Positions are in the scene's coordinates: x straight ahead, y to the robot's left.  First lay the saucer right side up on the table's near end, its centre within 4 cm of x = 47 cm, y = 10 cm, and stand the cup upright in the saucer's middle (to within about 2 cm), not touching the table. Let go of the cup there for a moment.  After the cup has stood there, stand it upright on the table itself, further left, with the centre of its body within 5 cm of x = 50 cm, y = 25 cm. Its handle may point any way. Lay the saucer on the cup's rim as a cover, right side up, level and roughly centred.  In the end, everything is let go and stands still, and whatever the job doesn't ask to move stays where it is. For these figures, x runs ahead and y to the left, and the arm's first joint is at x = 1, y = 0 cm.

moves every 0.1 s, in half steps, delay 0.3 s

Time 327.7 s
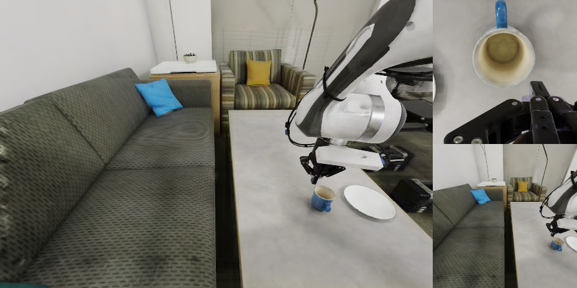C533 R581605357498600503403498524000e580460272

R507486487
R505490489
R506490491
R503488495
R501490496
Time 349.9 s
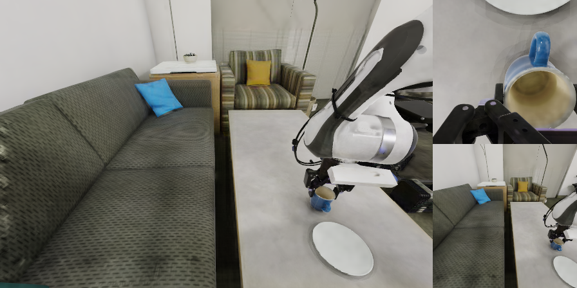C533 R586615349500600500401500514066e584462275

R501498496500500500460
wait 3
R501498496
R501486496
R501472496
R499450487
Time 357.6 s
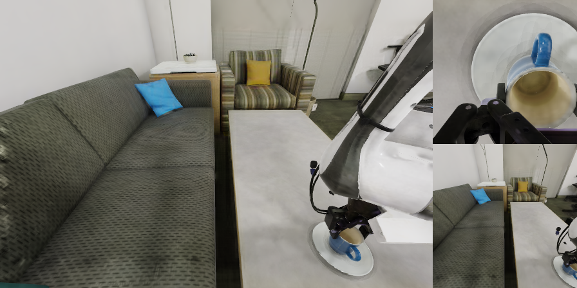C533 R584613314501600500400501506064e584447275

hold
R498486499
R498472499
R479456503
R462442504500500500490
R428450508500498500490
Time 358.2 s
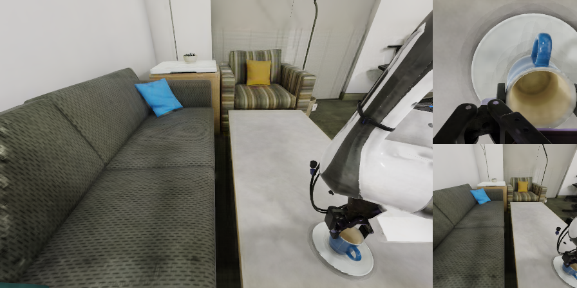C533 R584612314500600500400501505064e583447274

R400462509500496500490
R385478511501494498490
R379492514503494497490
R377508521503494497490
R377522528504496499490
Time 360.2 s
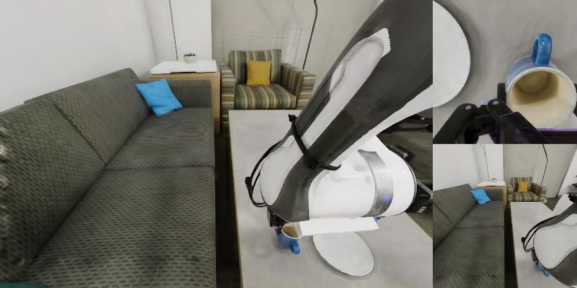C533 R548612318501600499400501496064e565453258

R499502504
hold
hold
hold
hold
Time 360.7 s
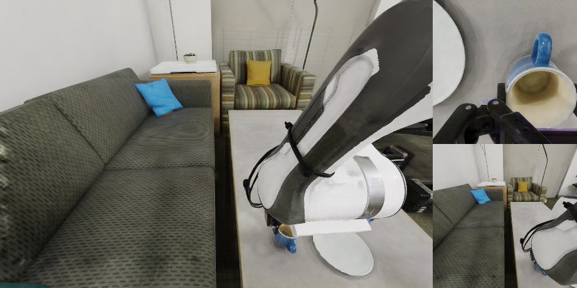C533 R547614320500600500400500496064e565456258

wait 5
R501498496498500499525
R501498496498500499525
R501498496498500499525
R501498498500500500518
R500498500500502500510
hold
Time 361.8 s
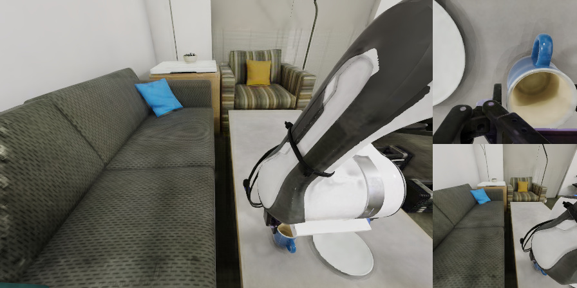C533 R547615319501600500400501496075e565456258

hold
hold
hold
hold
hold
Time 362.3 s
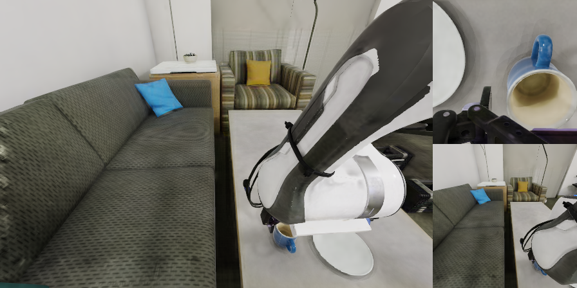C533 R547614319500600500400500497089e566456258

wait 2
R502476499
R502454499
R530424496498500506500
R558402492496498509500
R605416484481498524500
R639436477466500536500
R661462476462504552500
R667478480461508562500
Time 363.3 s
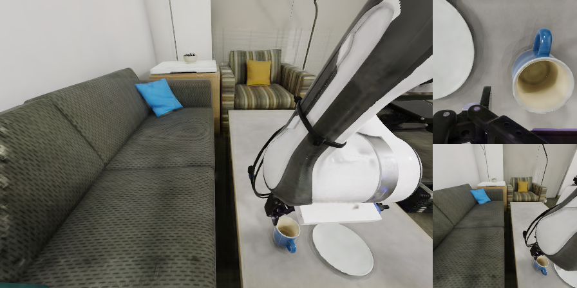C533 R551607320498600498400498498089e570448262

R658490480477510571500
R646498480493512575500
R629518480512510573500
R619536482527510571500
R590558487532508558500
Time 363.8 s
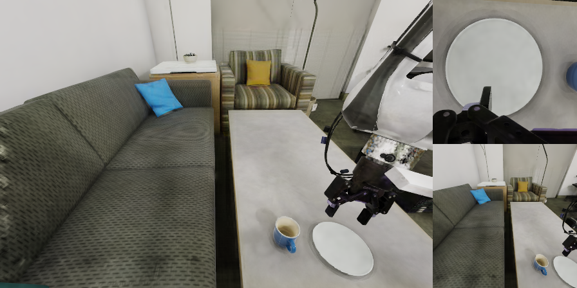C533 R583601317466591477406467507089e606438283

R567574491533506548500
R533576500529502532500
R510574511525502523500
R494562515519500513500
R490550516514500508500
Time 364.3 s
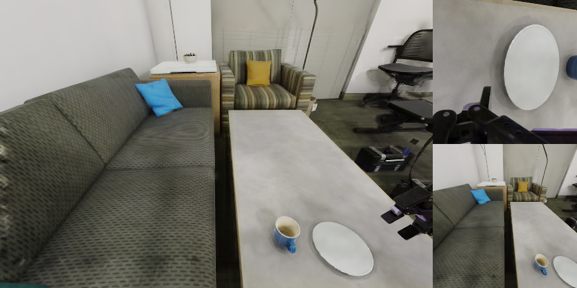C533 R607605313432573490427432505089e647445287

R490538516512502503500
R493528513510502503500
R495524511508502502500
R498522508506502502500
R498522506506504502500
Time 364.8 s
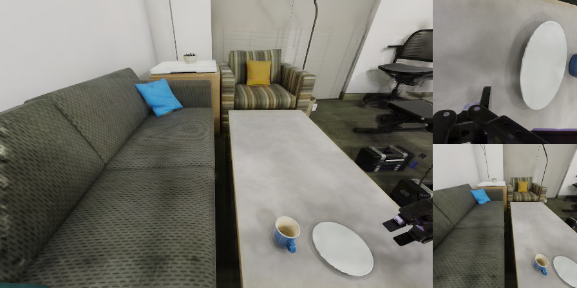C533 R609611313426567495432426499089e654454285

R497524503506504502500
R498522501
R499518502
R501510502
R501502504
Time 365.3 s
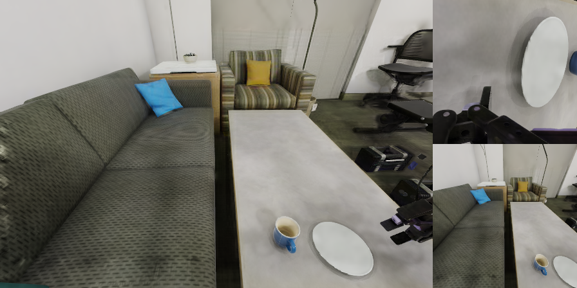C533 R608613314426567496433426498089e654455285

R499496504
R499494502
R500496500
R501496498
R502496499
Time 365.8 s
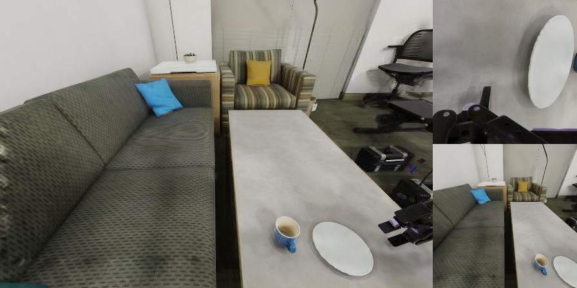C533 R608615314425567498433425498089e655458285

R502496499
R502496499
R502496499
R502496499
R501504498499498498460
R497512497499498498460
R491522496499498498460
R486530496499498498460
R480536497498498499460
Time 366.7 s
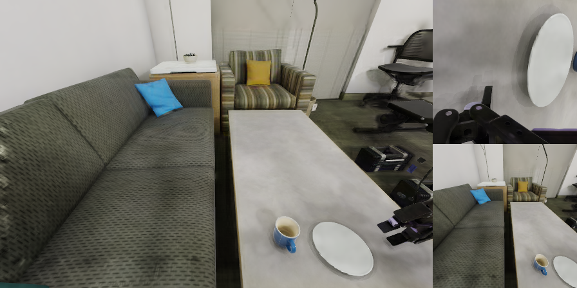C533 R608615315425567498433425498081e654458285

R478540496498498499462
R478540498499498498471
R480540499499498498480
R479536501499498498489
R479532503
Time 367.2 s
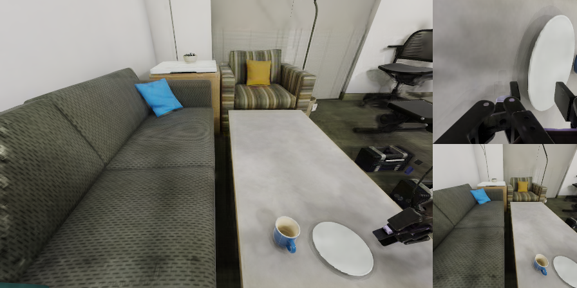C533 R606616314425566498434425498036e654460285

R479530503
R483526502
R487524501
R491522502
R495522503
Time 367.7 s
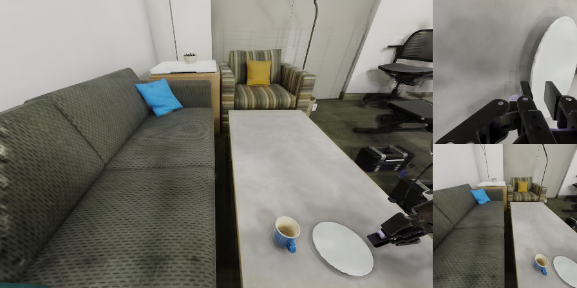C533 R603619314425566498434425497020e653462285

R495520503
R496518501
R496514499
R498508499
hold
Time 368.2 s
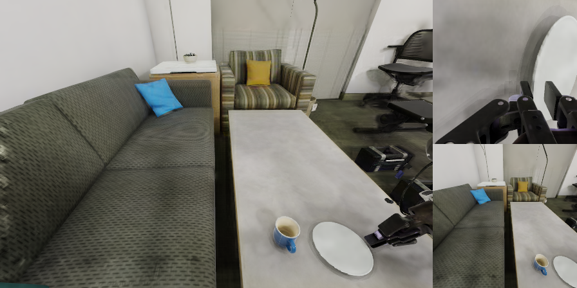C533 R602620314425567497433425497020e652464285

R504500501
R506498500
R504496499
R501496496
R499496498
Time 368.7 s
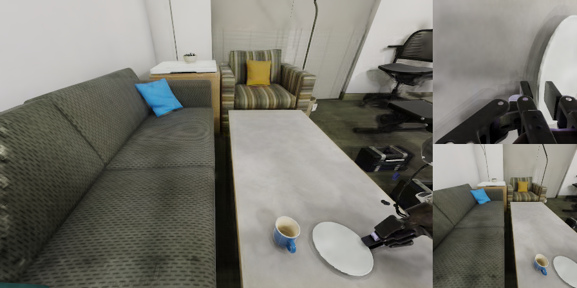C533 R601622315426567497433426498020e651465285

R499496498
R499496498
R499496498
R499496498
R490496497
R486496498
R482496497
R478496496
R478496498
R480498499
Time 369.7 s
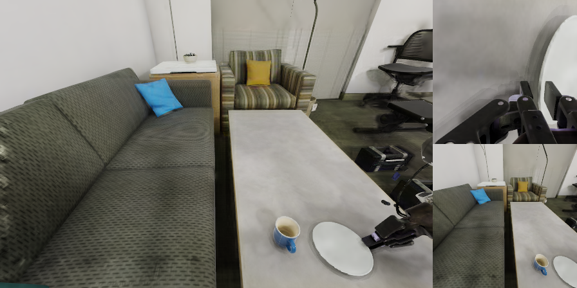C533 R601622314426567497433426498020e650465285

R482500497
R488500497
R493502496
R495502497
R497502497
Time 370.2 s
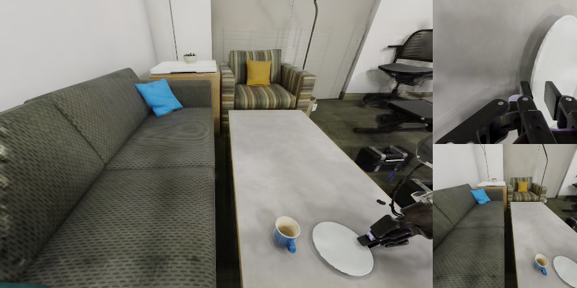C533 R598622315426567496433426497020e649465286

R497502497
R497502497
R497502497
hold
hold
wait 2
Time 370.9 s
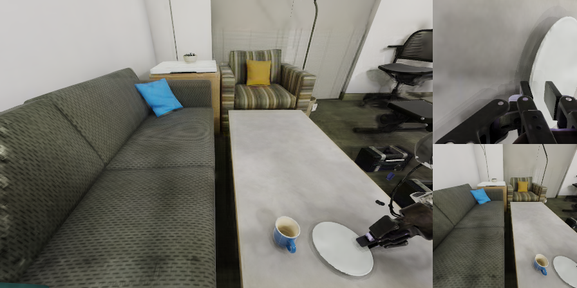C533 R597622314426567496433426498020e649465286

hold
R501498502502502501481
R501498502502502501481
R502498501502500501483
R500498500502498501492
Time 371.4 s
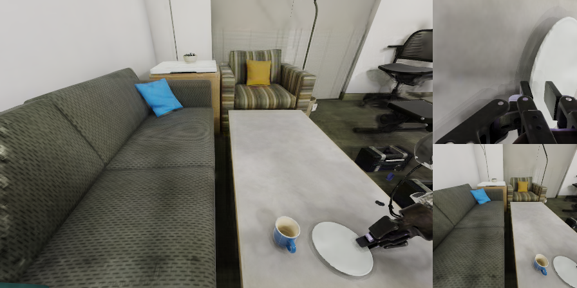C533 R597622314426567497433426498019e649465286

R500500500502498501493
R500500500502498501493
hold
hold
hold
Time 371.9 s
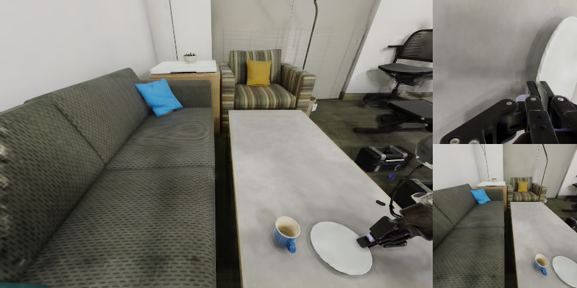C533 R597622314426567498433426499008e650465286

hold
R502490501
R502478499
R504458499
R506438500499500504493
R508414500499500512493
R511394499499500520494
R502376499497500534495
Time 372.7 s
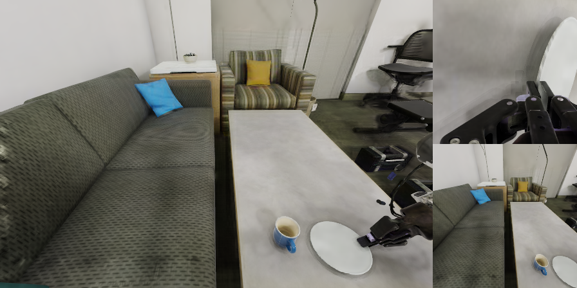C533 R597620314426567497433426497007e650464286

R491364496497500545500
R455386497496498547500
R423412500496498547500
R394450503495496534497
R377482505494494523497
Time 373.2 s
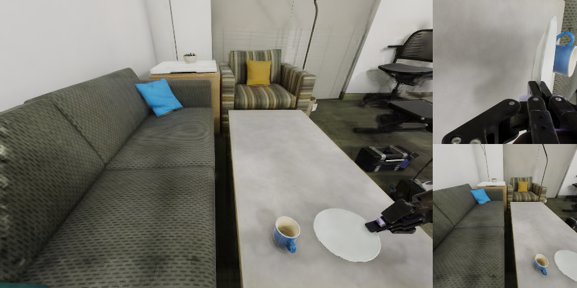C533 R597604316416554499446416498004e656456285

R371504510494494513497
R372518516494496507497
R391524521493498502497
R408524521494500500497
R435520520494502500497
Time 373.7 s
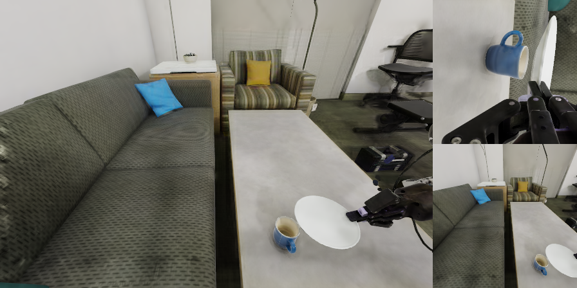C533 R578596317408538498462408497004e656458284

R454516519494502500497
R471512517494504500497e467514506
R481510516494504500497e469510506
R487508511494502500497
R490506508
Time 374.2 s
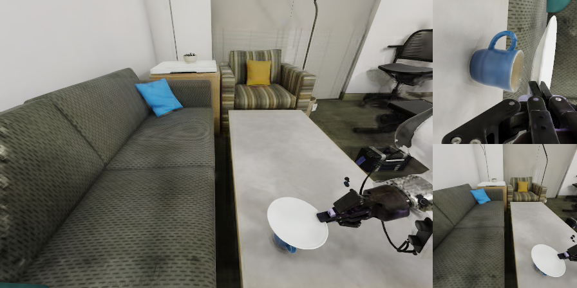C533 R563599318407537497463407496004e649463286

R493504504
R495502505
R495502505
R493500502
R493500502
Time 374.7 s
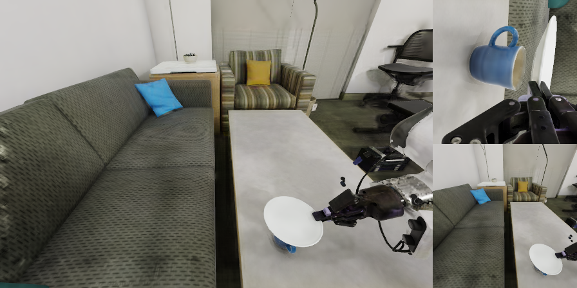C533 R562599320408538498462408497004e647464287

R496500501
hold
hold
hold
hold
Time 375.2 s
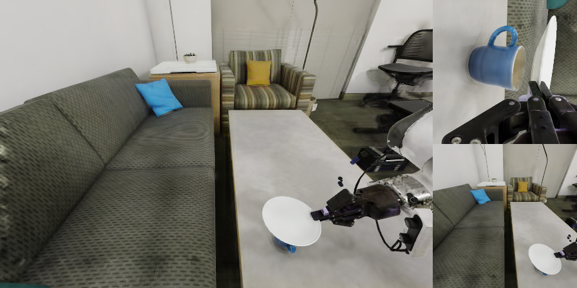C533 R561600320407537497463407499004e645464287

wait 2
R500504500
R500512500
R500518500
R499524502
R498524501
R498524501
R498520499
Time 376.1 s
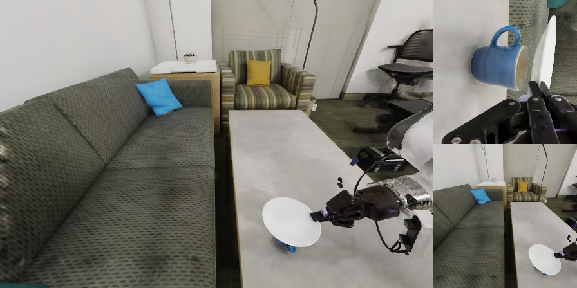C533 R561601320407537497463407500004e645466287

R498518499e477512502
R499514498e474508504
R498510499
R496506501
R496504501
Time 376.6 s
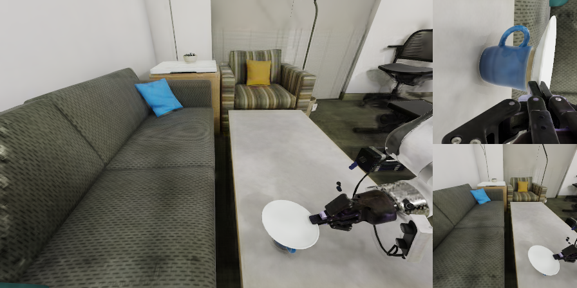C533 R562604320407536498464407500004e644469286

hold
hold
hold
hold
hold
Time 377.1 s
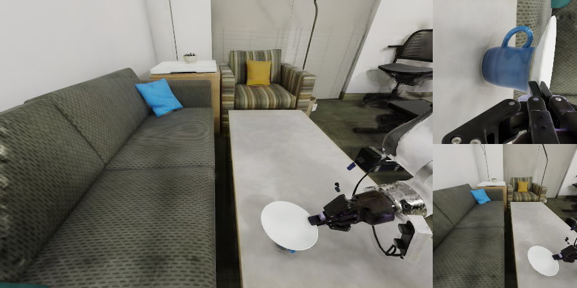C533 R561605320407537497463407500004e642469287

R500500500502500501537
R500500500502500501537
R500502500502500501535
R502504499502500501526
R502504499502500499517
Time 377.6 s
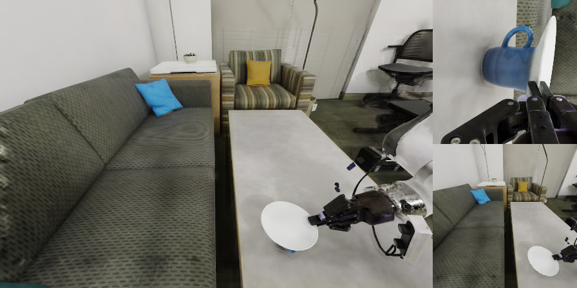C533 R561605320407537497463407500010e641469287

R502504499500500500509
hold
hold
hold
hold
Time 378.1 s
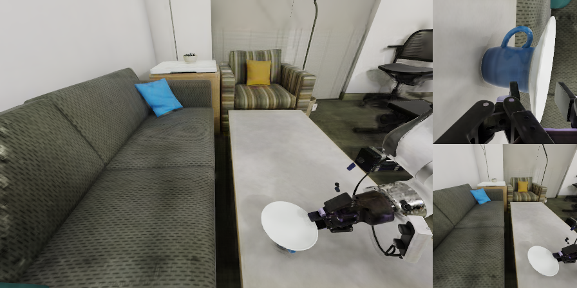C533 R561605320407537497463407499041e641469287

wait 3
R510494501
R520492501
R539478502
R553462502
R558444501
R557430494
R545428487
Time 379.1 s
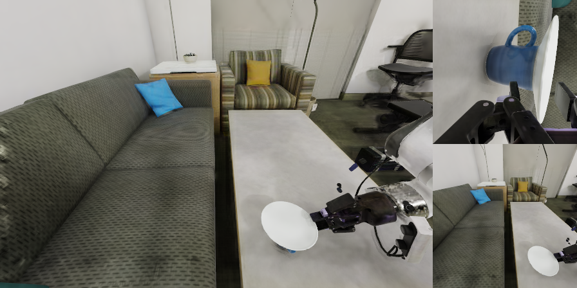C533 R564606321407537498463407499041e642469286

R532434481499494498500e517424507
R519450476499494498500e507438504
R511464474499494498500
R504474476499494498500
R504480478
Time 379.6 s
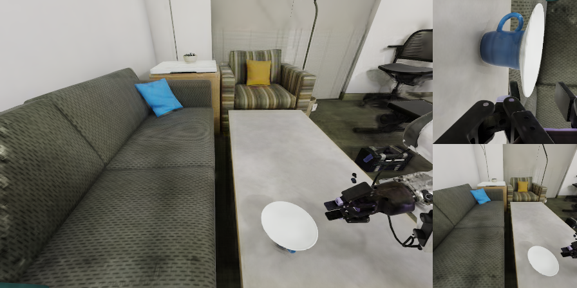C533 R572598324407536500464407499041e647463287

R503482480
R504484485
R503488490
R502492494
hold
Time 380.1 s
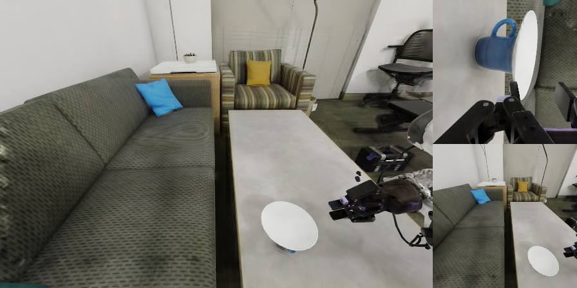C533 R573596322407536498464407499041e647459287

hold
R498506499
R499506502
R499506502
R499506502
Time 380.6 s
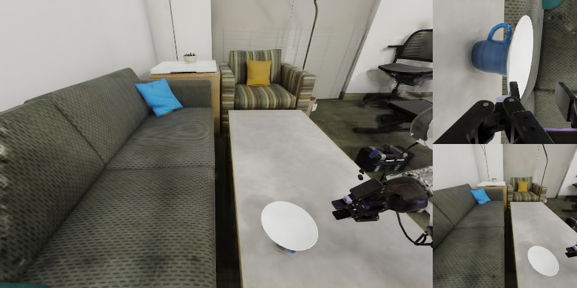C533 R573594320407537497463407499041e647457287

R499504502
R499504502
R499504502
R499504502
R499504504
R499504504
R499504504
R499504504
R499504504
R499504504
R499504502
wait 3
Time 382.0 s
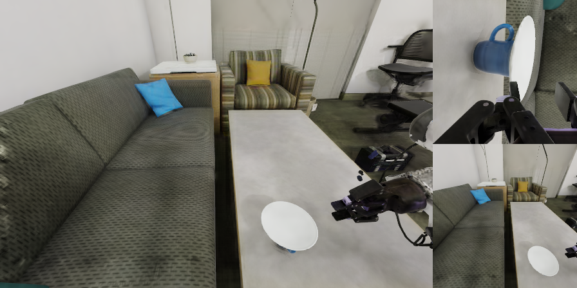C533 R573595320407537497463407499041e647457287

done
